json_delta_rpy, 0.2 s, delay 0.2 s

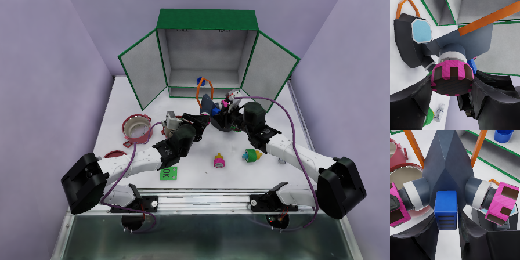R 340 -60 192, 70 66 -27, 66 -74 -11, 24. L 302 1 205, 92 -30 -25, 16 -30 94, 52. Camera -107 37 850, 49 0 -87, -1 -100 0

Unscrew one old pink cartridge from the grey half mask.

{"right": {"position": {"x": 0.6, "y": -0.4, "z": 0.3}, "grip": 0.00}, "left": {"position": {"x": -2.3, "y": 0.6, "z": 0.9}, "grip": 0.14}}
